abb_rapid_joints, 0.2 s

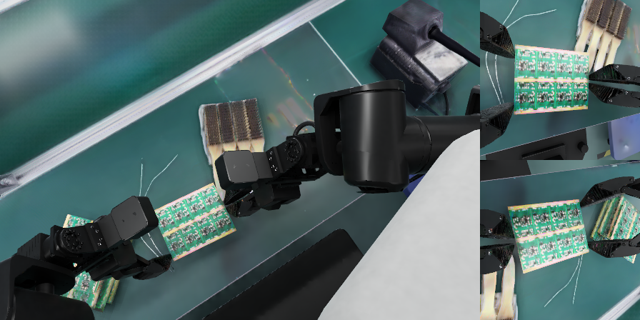R joints -24 -33 52 -131 -20 78 21, 314 14 71, 17 50 -85, 95 -32 0, 5. L joints -14 54 -38 -121 -7 35 -68, 329 151 69, -5 -47 -88, -99 11 0, 63. Camera 172 82 859, 25 -16 -96, -54 -84 0
T_ROB_R: MoveAbsJ [-23.8,-32.8,52.5,-130.9,-19.6,77.9,20.8], vmax, fine, tool0;
T_ROB_R: g_MoveTo 4.8;
T_ROB_L: MoveAbsJ [-14.2,54.3,-37.6,-120.5,-7.4,35.3,-67.5], vmax, fine, tool0;
T_ROB_L: g_MoveTo 63.4;

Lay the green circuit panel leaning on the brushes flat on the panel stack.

T_ROB_R: MoveAbsJ [-27.8,-30.8,54.6,-128.6,-20.7,75.6,22.4], vmax, fine, tool0;
T_ROB_R: g_MoveTo 5.0;
T_ROB_L: MoveAbsJ [-10.6,56.5,-33.3,-123.1,-3.6,36.8,-65.4], vmax, fine, tool0;
T_ROB_L: g_MoveTo 63.6;
